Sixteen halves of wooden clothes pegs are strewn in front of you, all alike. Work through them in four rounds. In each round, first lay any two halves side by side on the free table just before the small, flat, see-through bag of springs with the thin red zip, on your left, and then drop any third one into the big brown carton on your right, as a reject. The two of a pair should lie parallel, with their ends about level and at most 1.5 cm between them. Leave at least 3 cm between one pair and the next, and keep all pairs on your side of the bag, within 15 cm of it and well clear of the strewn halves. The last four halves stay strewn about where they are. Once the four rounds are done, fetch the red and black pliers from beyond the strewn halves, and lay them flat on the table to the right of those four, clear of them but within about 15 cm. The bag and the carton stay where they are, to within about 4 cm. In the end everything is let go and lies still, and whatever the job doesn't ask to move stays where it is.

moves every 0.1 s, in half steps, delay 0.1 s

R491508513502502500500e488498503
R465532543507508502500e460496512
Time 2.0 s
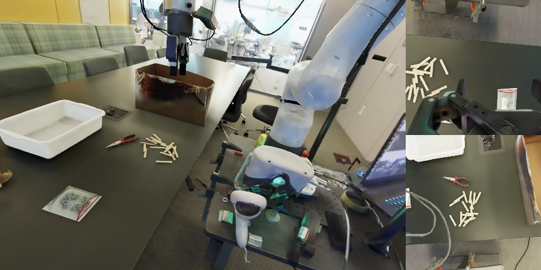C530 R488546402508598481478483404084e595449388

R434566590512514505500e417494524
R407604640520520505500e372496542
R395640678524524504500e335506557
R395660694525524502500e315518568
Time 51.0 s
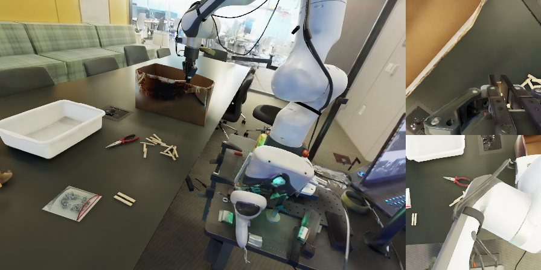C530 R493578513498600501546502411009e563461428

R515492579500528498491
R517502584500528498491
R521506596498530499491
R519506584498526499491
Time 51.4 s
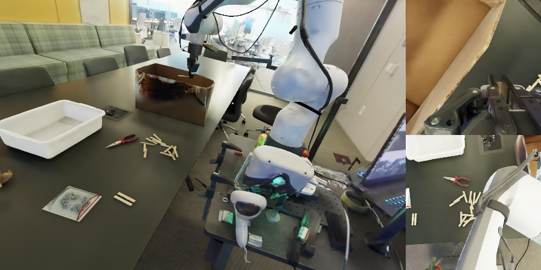C530 R496575523498600501535502406009e563464432

R518506588500526498491
R518506592500526498491
R519506594500526498491
R516506581500522498491
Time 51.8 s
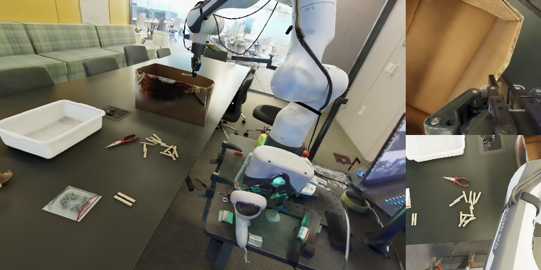C530 R500576535498600501525501403009e562468438

R514506575500520498491
R510506567499518496491
R509504562499516496491
R507504556501514498491
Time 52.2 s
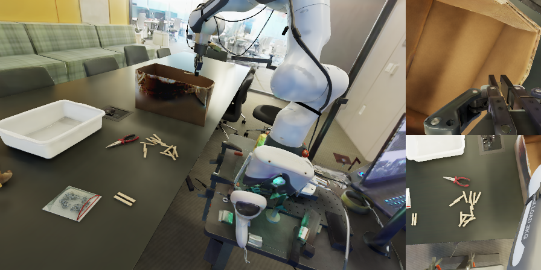C530 R503576544498600500518500402009e561473444

R506504548501514498491
R502502534501512498491
R503502530500510498491
R503500528500510498491
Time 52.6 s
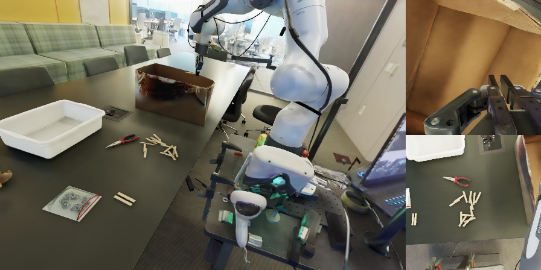C530 R504577549498600500514501401009e560477447

R505500530501510498491
R506502532501510496491
R505502530501510496491
R504502524501508496491
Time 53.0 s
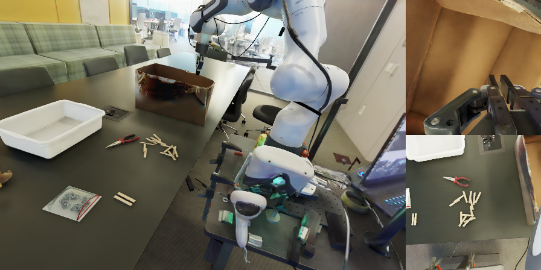C530 R505576552497600500513500401009e560478448

R503502520501508498518
R502502516501506498518
R503500512501506498517
R501500512501506496509
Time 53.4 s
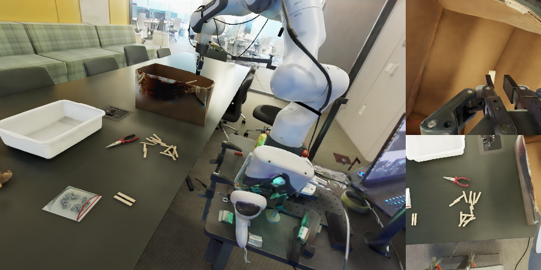C530 R505577553497600500512500401022e560480449

R500500510501506496500
R500500510501506496500
R499502506
R499502504
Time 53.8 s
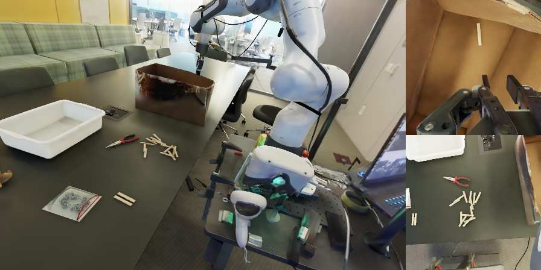C530 R506577554498600500510500400027e559480450

hold
hold
R504498499
R506498501
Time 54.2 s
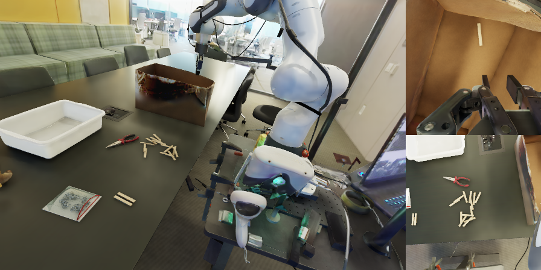C530 R505577555499600500509500400027e558481450

R506498499
R504498499
hold
hold
hold
